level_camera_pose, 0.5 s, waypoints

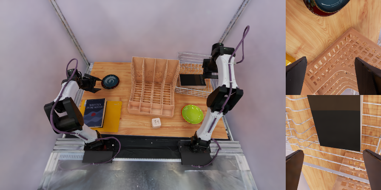R 421 638 564, 29 91 29, -16 34 -93, 82. L -323 699 506, 26 75 61, 28 -66 70, 60. Camera 855, -1 86 51, 100 1 0
R605659391529591529484534407082 L419675376526575561528434570060

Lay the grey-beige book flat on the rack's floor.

done
